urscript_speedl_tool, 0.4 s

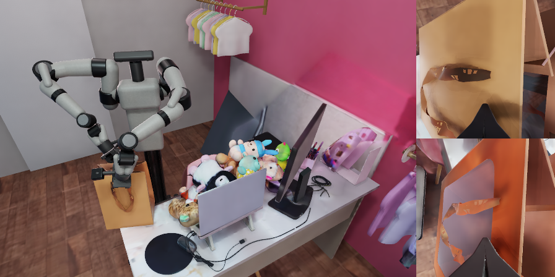R -389 741 865, 54 81 -22, 16 -36 -92, 0. L -372 739 763, -41 81 41, -14 -50 86, 0. Base. Camera 1013, 0 56 83, 100 0 0

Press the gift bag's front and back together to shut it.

speedl(in_tool([-0.005, 0.039, 0.009, -0.03, 0.00, -0.02]), a=5) # right
rq_move(255) # right
speedl(in_tool([-0.010, 0.031, 0.018, 0.00, 0.00, -0.01]), a=5) # left
rq_move(255) # left
set_base([0.000, 0.000, 0.000])
